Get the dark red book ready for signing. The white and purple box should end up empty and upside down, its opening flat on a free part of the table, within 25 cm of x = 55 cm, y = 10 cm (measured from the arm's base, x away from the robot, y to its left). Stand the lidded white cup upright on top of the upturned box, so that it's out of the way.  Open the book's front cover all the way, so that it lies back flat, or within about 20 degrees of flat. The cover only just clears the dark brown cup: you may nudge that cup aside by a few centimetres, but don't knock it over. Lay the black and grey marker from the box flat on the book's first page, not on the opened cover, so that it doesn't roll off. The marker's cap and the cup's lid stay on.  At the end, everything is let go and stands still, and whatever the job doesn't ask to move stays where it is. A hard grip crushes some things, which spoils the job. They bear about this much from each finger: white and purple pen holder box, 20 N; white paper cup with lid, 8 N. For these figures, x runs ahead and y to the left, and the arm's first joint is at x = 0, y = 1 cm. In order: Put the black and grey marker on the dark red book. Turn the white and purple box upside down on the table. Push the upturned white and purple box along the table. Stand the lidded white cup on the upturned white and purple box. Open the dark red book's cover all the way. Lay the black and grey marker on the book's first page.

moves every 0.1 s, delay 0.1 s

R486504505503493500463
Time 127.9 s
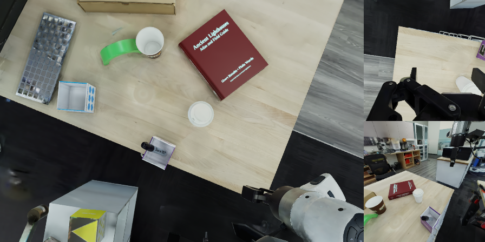C588 R551693214486599498403487520088e548585103

R473509509505487501463
R472509509506487501463
R464512511507484502479
R460513513508481503495
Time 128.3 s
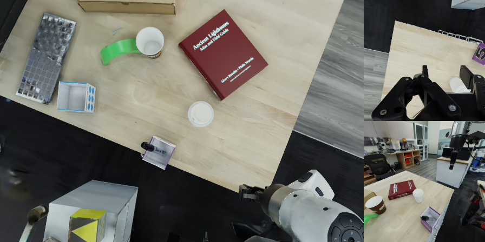C588 R546695216487599501401487510054e547585103

R467510511506484503500
R464511512507483502500
R461511513508482503500
R467509511507485503500
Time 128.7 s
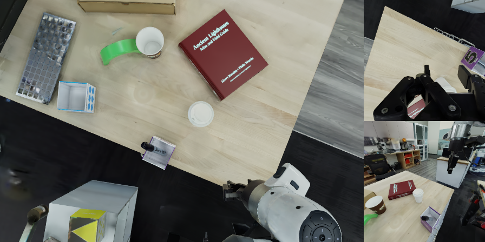C588 R536699219485599505401486493051e547585106

R464511511507484503500
R462511513508482503500
R468509511506485502500
R464511512507483502500
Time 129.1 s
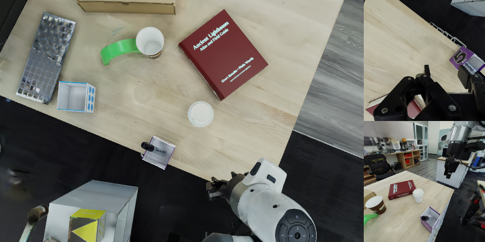C588 R526702222483598509404485475051e546586109

R461511513508481502500
R467508512507484503500
R464510513507484503500
R461510515507482503500
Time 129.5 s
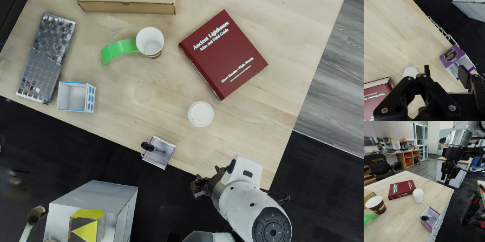C588 R516706225480597512411487457051e545586113

R467508514506485503500
R463509516507483503500
R459509519508482503500
R466507517507485502500
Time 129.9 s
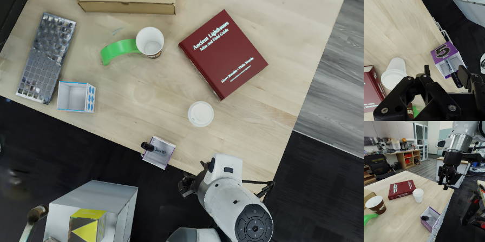C588 R507708227477596515418489444051e543587117

R462509518507484502500
R458510519507482503500
R465507517506484503500
R462509518507483503500
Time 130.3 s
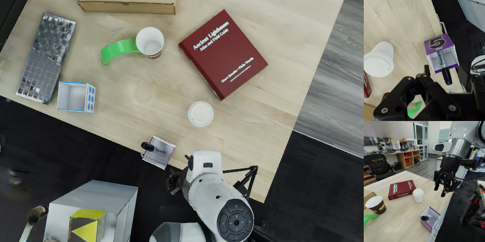C588 R497712230473595517429492430051e541589123

R459510519508482503500
R465507517507485503500
R464510516507486504500
R467512516507487505500
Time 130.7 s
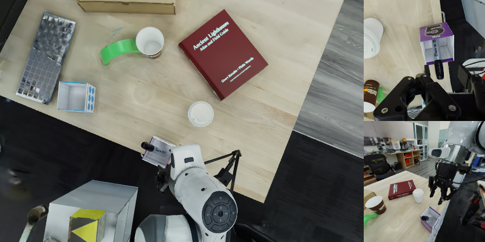C588 R488715233469593518441496419051e539591129

R469512516508488506500
R475510514506491505500
R481511513506494507500
R486510512505497508500
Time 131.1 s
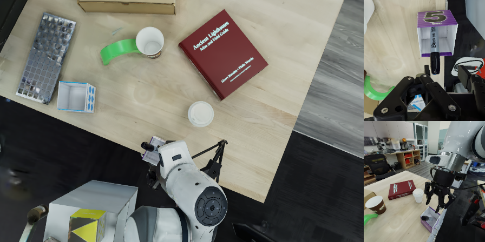C588 R479719236462590520451499413051e537594135

R490509511505498508500
R493508511505499507500
R493506511504499506500
R492505510504499506500
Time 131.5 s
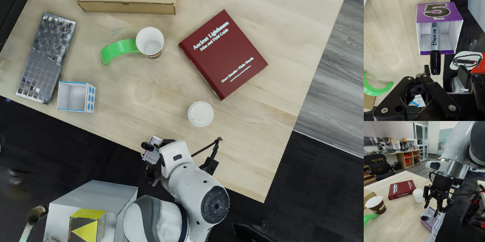C588 R478723237457587523453499412051e537596139

R492505510504499506500
R492505509504500506500
R494503509503500505500
R495500508503500503500
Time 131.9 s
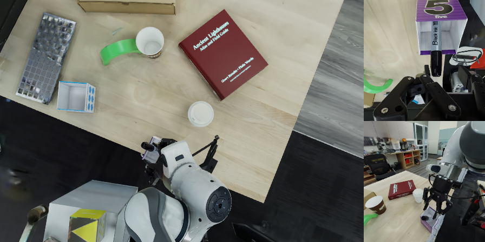C588 R476725237453585524453499412051e537597141

R496498508502500502500
R496496507
R496496506
R497496506
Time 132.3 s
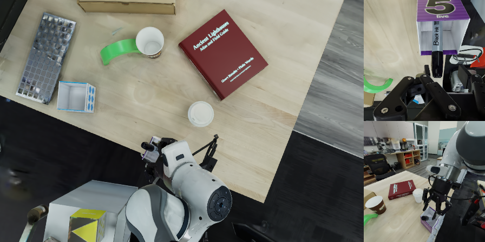C588 R476726238452584525453499412051e537598143

R498497505
R499499504
R500500502
hold
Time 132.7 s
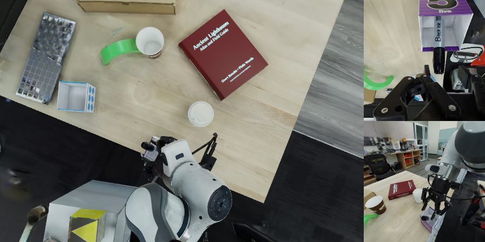C588 R475724239451583526453500412051e538598143

hold
hold
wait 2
R497507502500503500500
R495513504500505500500
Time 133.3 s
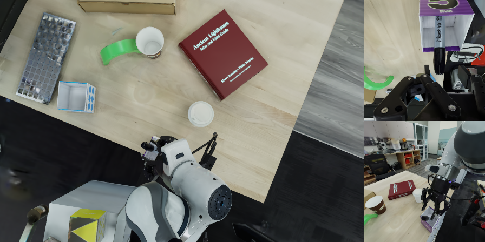C588 R475725239451583526452500412051e538599144

R493517505500506500500
R493517505500504500500
R493515505
R493512506
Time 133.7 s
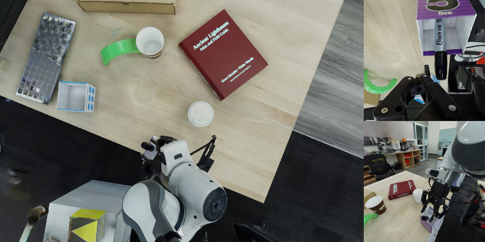C588 R474729240452583529448500414051e537600147

R494510506
R494509505
R494509504
R495507503
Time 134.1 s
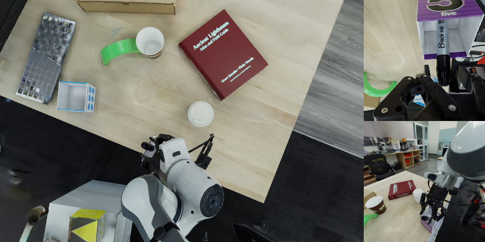C588 R473732242452583529448500415051e537603150

R496504501
R498502500
R498500499500500500460
R498500499500500500460
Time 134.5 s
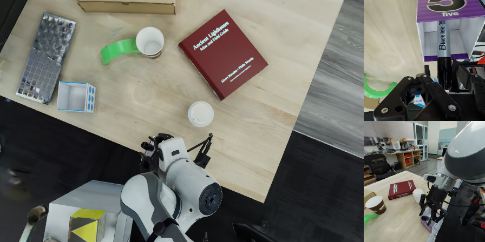C588 R472733242452583529448500415051e537604151

R499500499500500500460
R499500499500500500465
R499500499500500500478
R499500499500500500478
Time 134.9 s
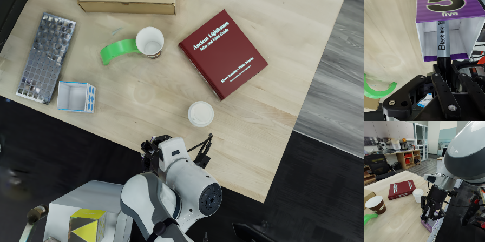C588 R472733242452583529447499415022e537604151

R499500499500500499478
hold
hold
hold
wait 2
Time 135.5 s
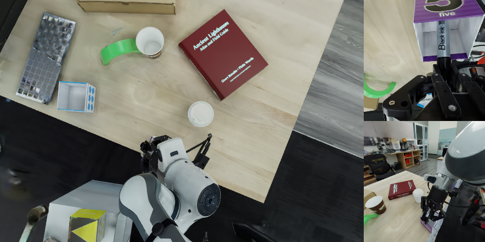C588 R471733241452583529448500415022e536604151

hold
R502500501
hold
hold
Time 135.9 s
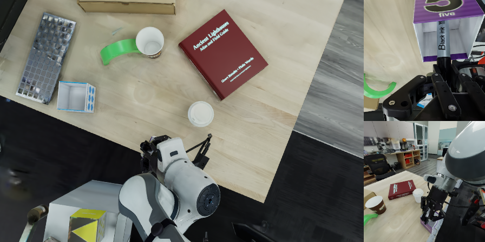C588 R471733242452583529447500415022e536604151

hold
hold
hold
hold
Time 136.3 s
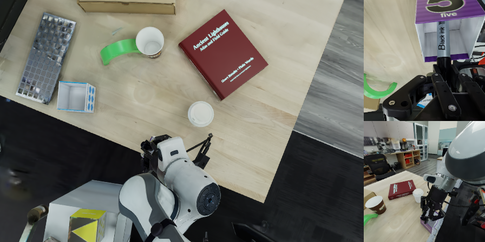C588 R472733242453583529447500415022e536604151

hold
R497480499499500498490
R496461500497500496490
R493443499496500495490
R492430496496500494490
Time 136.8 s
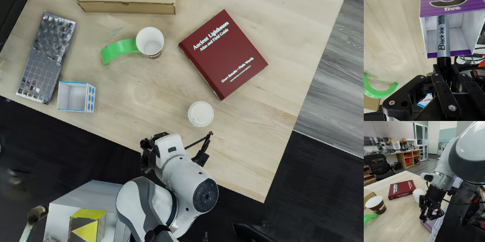C588 R471730244455585528448500415022e535602149

R504430496495500492490
R517437498493500489490
R534461503492500488490
R544481509492500488490
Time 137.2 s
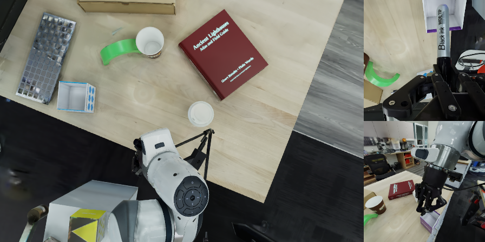C588 R473709244466591522448501415022e534595137

R547497514492499489490
R533504512494499492490
R530508514494499493490
R530511515494499492490
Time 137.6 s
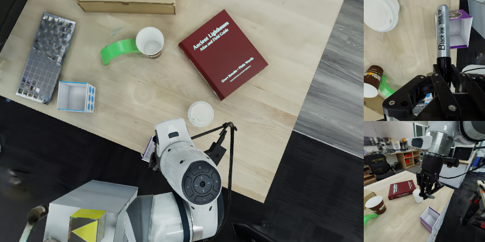C588 R486708247475595517448501415022e536594136

R535513518493499490490
R527511517494499493490
R529512519494499493490
R531514519493499492490
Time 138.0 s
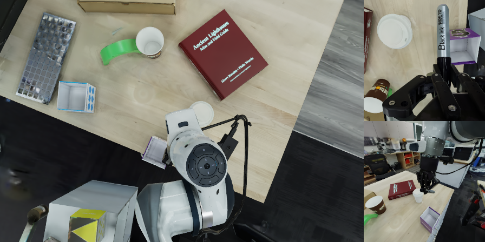C588 R497711250485598511448501414022e537596140

R537517520493499490490
R528513517494499493490
R529514518494499493490
R531515518493499492490
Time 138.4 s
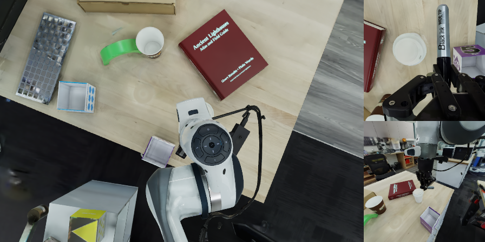C588 R507715253494600505448502414022e537599144

R537517519493499490490
R528513517494499493490
R529515518494499493490
R531516518493499492490
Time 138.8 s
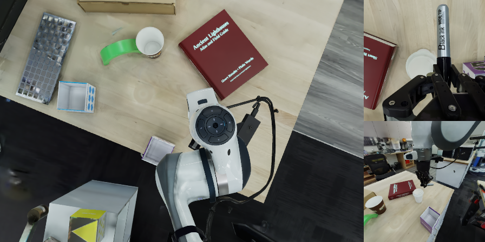C588 R517719256504600500449502414022e536603149

R537517520493499490490
R528514518494499493490
R529516518494500493490
R531518518493499492490
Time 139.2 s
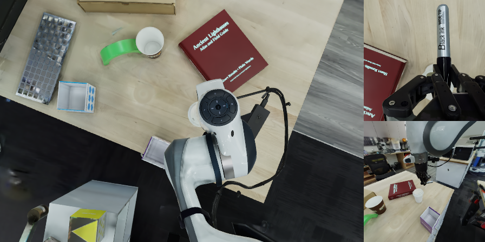C588 R528723260514599494449502414022e536608156

R537520519492499491490
R528517517494499493490
R528520518494499494490
R530522518494499493490
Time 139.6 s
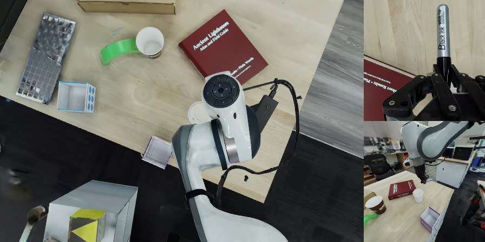C588 R538727263522597489449502414022e536613161

R534525518493498492490
R526521516494498494490
R527524516494498494490
R529526516493498493490
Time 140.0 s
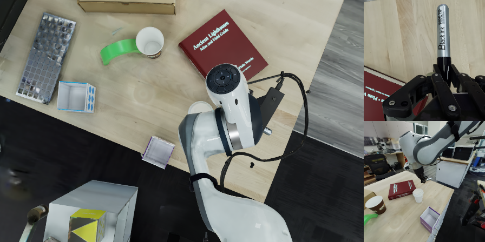C588 R547732266531594484449502414022e536621167

R533528517492498492490
R526524515494498495490
R515529513496498498490
R506531509497497501490
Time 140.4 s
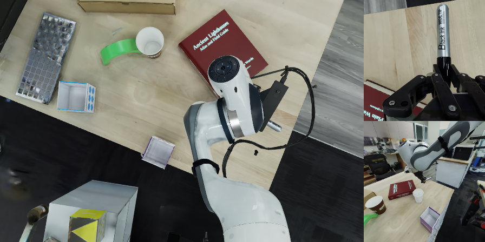C588 R556739269538590479448503415022e536630172

R501524506497497501490
R499523505498497502490
R499522506498497502490
R499519506499497503490
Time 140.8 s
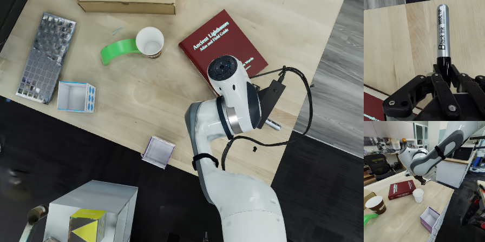C588 R557746269540589478448502414022e536635175

R499519506499498503490
R499518506499498503490
R499516506499498503490
R498516506500498503490
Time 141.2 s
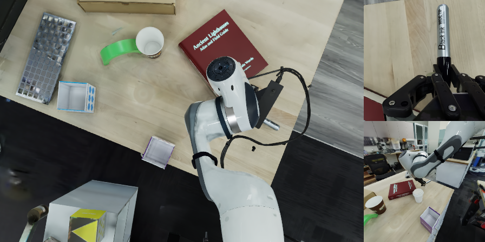C588 R557749269540589478449501414022e535637176

R498516506500498503490
R498514505500498503490
R498513504499499503490
R498513504499499503490
